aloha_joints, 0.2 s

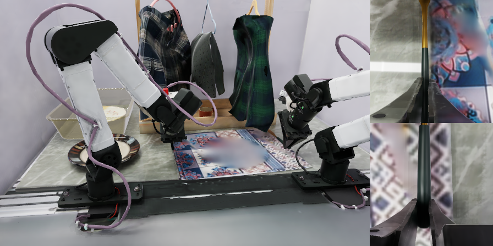R joints 17 41 16 -27 10 13, 186 -271 38, 62 2 -78, 3 -100 0, 13. L joints -62 81 25 6 -52 -43, 230 119 54, 88 2 -47, 3 -100 1, 7. Camera -544 151 439, 91 -9 -39, -10 -99 0
[-1.084, 1.418, 0.441, 0.107, -0.910, -0.754, 0.08, 0.291, 0.722, 0.271, -0.470, 0.166, 0.220, 0.15]

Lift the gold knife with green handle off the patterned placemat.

[-1.088, 1.425, 0.448, 0.100, -0.924, -0.765, 0.00, 0.302, 0.714, 0.304, -0.487, 0.175, 0.231, 0.00]
